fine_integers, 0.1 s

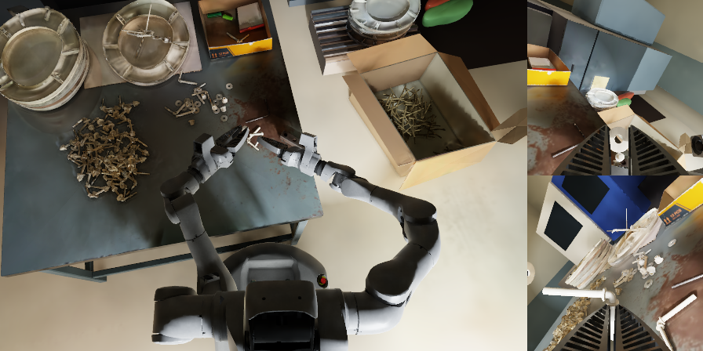R 613 33 120, 53 83 -17, 50 -47 -73, 5. L 594 97 234, 76 -58 -29, -47 -80 37, 21. Camera 4 30 1389, 34 0 -94, -2 -100 0
61253,3274,11984,-18360,-1587,-9419,499,59377,9652,23409,21129,-2697,13754,2114

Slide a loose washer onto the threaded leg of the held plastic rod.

61257,3278,11976,-18348,-1598,-9414,0,59718,8843,23129,20972,-2788,13826,1670
